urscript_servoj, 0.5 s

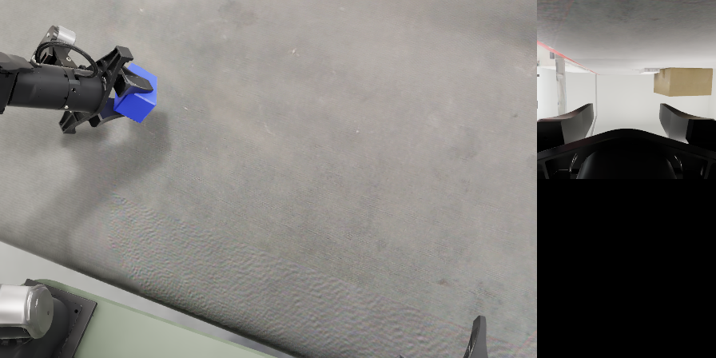R joints 5 0 1 8 18 -8, 177 -276 151, 97 13 -22, -13 99 0, 86. L joints 23 95 -44 -62 42 21, 344 304 89, 53 -43 -74, -54 50 -68, 45. Camera 8 -33 793, 37 13 -92, 34 -94 0
servoj([0.0889, 0.0034, 0.0224, 0.1402, 0.3220, -0.1430]) # right
rq_move(0) # right
servoj([0.3966, 1.6569, -0.7684, -1.0740, 0.7311, 0.3698]) # left
rq_move(121) # left

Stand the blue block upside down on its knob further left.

servoj([0.6654, 1.7388, -0.7506, -1.3236, 0.8975, -0.3407]) # left
rq_move(255) # left
